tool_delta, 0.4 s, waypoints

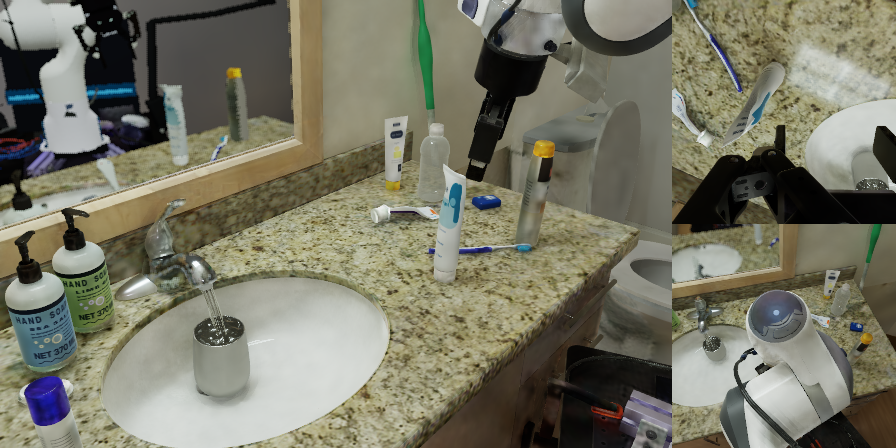R 189 281 738, -10 96 24, -36 19 -91, 65. Camera 527, 0 45 89, 100 0 0

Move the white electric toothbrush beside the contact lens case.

R483447527504491566495
